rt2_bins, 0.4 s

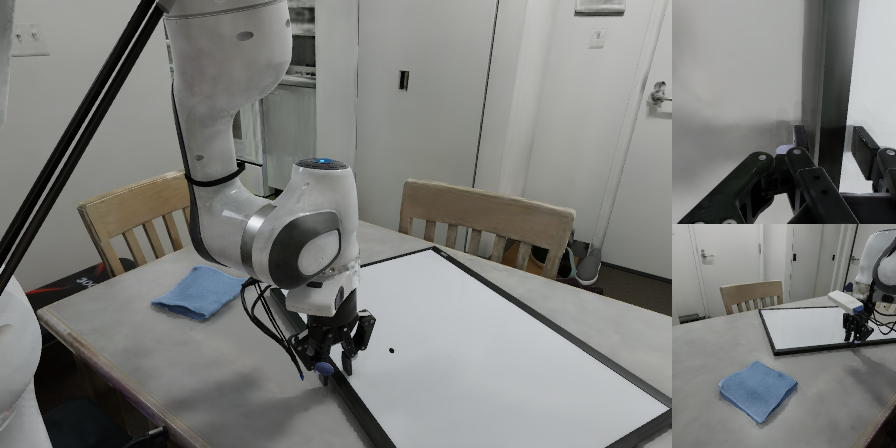R 428 -17 25, 4 -2 -100, 90 -43 5, 38. Camera -14 -364 537, 72 56 -41, 62 -79 0

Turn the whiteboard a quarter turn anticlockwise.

0 127 128 132 128 128 128 146
